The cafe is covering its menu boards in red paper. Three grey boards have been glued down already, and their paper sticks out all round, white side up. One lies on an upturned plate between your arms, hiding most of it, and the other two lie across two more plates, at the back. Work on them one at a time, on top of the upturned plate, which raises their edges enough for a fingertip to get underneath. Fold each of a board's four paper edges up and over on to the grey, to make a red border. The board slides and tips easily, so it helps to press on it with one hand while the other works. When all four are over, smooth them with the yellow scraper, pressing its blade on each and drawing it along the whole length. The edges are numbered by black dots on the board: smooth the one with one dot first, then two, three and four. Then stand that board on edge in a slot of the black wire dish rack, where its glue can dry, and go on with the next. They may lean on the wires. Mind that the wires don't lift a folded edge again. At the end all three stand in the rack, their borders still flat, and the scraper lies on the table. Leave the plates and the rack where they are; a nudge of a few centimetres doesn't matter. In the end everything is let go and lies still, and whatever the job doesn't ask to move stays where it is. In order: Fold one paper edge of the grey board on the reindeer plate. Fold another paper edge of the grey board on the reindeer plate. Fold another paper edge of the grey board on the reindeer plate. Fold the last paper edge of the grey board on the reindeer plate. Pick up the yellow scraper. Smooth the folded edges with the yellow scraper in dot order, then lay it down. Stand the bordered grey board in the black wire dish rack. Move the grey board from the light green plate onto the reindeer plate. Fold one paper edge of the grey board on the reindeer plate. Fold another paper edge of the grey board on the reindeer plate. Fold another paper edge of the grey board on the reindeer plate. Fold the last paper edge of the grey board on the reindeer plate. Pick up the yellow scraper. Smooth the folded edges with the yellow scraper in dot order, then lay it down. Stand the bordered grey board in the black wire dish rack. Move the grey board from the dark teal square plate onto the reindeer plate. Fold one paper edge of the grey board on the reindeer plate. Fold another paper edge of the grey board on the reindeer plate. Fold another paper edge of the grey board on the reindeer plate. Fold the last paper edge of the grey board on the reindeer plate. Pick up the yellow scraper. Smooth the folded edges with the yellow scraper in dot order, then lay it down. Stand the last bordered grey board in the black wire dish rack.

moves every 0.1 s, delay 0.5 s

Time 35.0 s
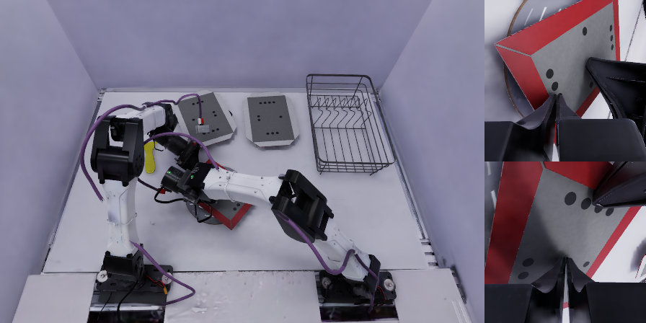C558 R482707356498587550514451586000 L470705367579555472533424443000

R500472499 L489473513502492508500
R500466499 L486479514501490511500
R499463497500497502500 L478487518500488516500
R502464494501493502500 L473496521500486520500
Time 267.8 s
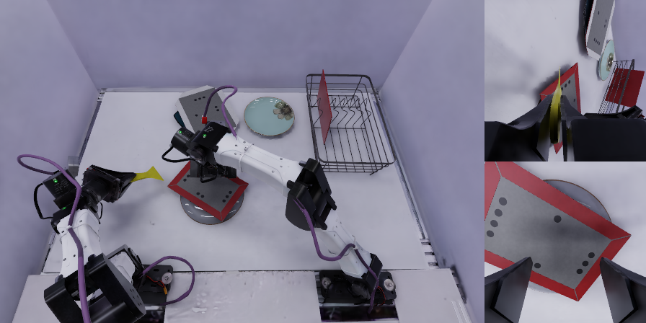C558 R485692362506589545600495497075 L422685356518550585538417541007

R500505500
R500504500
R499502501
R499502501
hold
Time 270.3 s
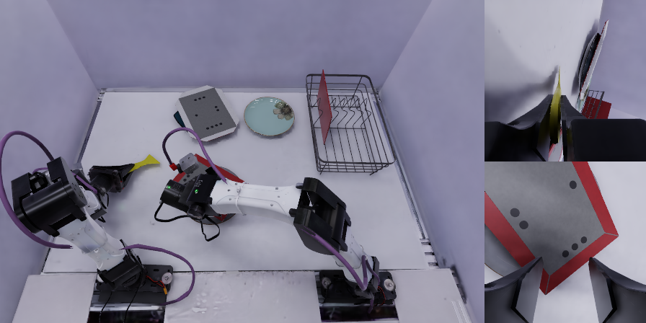C558 R485695346500571571579457544051 L410706376515540591506408539007

R494478496520482491500 L506503496
R494478495520482491500 L502501499
R493479493520482491500
R492479493520482491500
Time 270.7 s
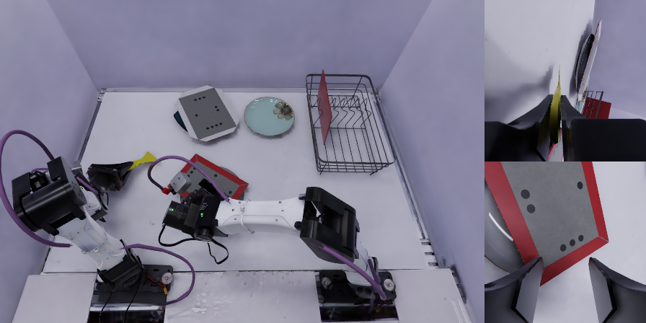C558 R485695341491561579561441553051 L410705377515537592508407536007

R492479492520482492500
R492479492519482492500
R492478491519482493500
R491477490518482493500
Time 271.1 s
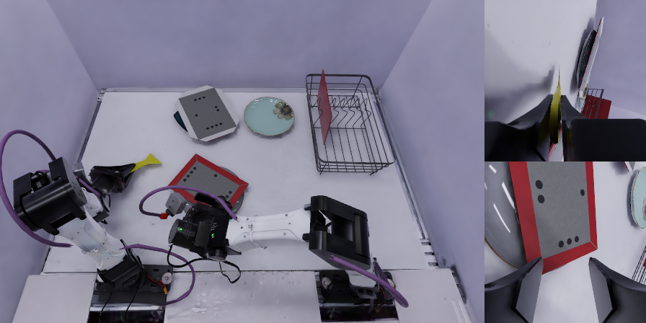C558 R485694338482553583544429555051 L412705376516537592508407536007

R491477489518482493500
R491478489518482493500
R491479488517481493500
R491480487516481493500
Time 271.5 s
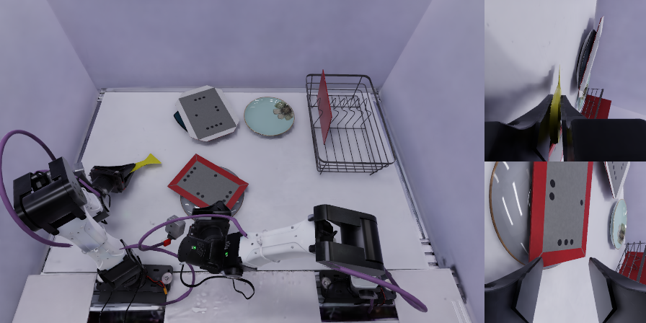C558 R484694333468543584519415550051 L412705376516537592508407536007

R489481486515480494500
R488488487513482496500
R488497489511484497500
R489508493507489500500
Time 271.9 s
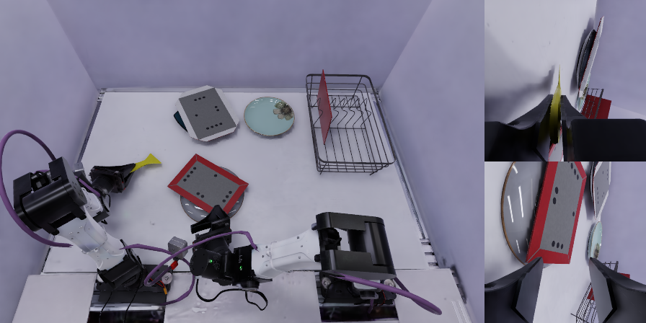C558 R484693329457536583501408540051 L412705376516537592508407536007

R490517496504494502500
R492524497502497502500
R494519498501498503500
R495514498500498504500
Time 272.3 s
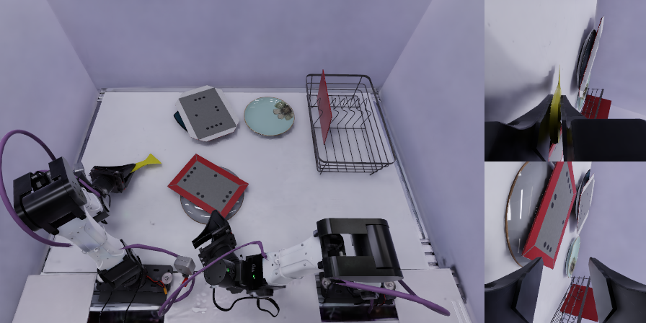C558 R484691325444530578483405524051 L412705376516537591508407536007

R495510498500499505500
R495512498500499504500
R496514499
R497514499
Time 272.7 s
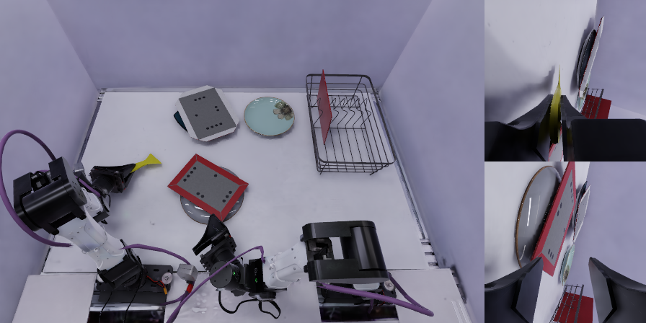C558 R483697324442528576479404520051 L412705376516537591508407536007

R498512499
R498512499
R498512499
R498509499
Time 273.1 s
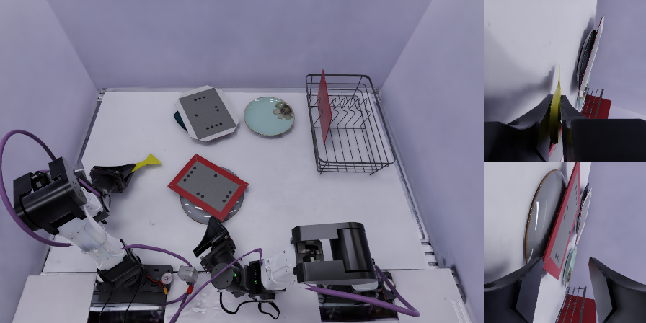C558 R482700324441527576481404519051 L412705376516537591508407536007

R498507499
R498504499
R498504499
R498505499
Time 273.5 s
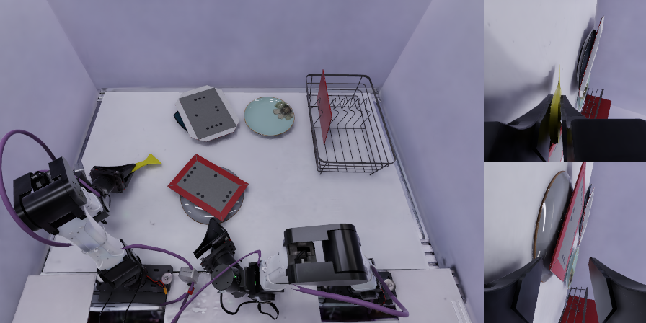C558 R482703324441527576482404519051 L412705376516537591508407536007

R498505499
R499505499
R499502499
hold
